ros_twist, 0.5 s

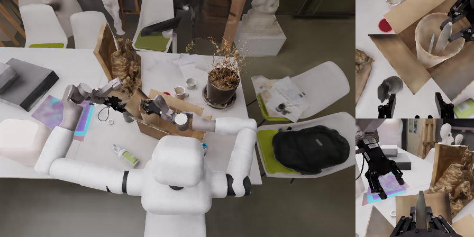R 448 198 341, 51 85 -13, 86 -51 6, 18. L 445 330 316, 28 -48 -83, -86 -50 -1, 70. Camera -140 2 1215, 49 0 -87, 3 -100 1

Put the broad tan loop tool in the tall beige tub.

right_twist: {linear: {x: -0.002, y: -0.002, z: -0.032}, angular: {x: 0.00, y: -0.01, z: 0.07}}
right_gripper: {position: 0.000}
left_twist: {linear: {x: 0.000, y: 0.000, z: 0.000}, angular: {x: 0.00, y: 0.00, z: 0.00}}
left_gripper: {position: 0.070}
